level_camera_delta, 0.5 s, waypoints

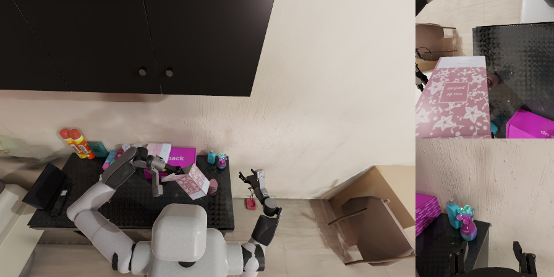R 269 955 572, -27 28 92, 96 1 28, 70. L -115 867 500, 64 76 13, -77 64 -3, 2. Camera 1167, 2 75 66, 100 -3 0

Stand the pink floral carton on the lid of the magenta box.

L491484523530517537498
